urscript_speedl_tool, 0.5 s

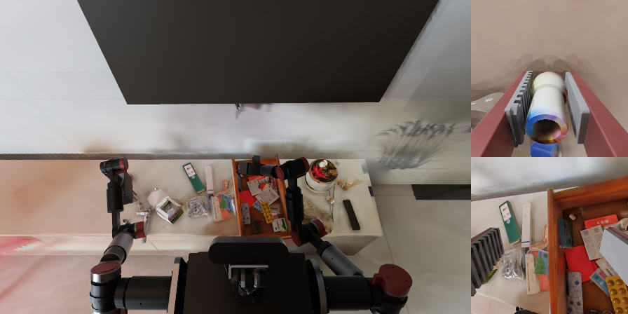R 42 959 600, -33 77 54, 94 34 8, 70. L -530 1211 591, 8 100 2, -25 0 97, 23. Camera 1236, -1 82 57, 100 1 0

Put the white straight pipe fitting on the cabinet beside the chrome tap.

speedl(in_tool([0.000, 0.000, 0.000, 0.00, 0.00, 0.00]), a=5) # right
rq_move(1) # right
speedl(in_tool([0.002, 0.000, 0.011, 0.00, 0.00, 0.00]), a=5) # left
rq_move(100) # left
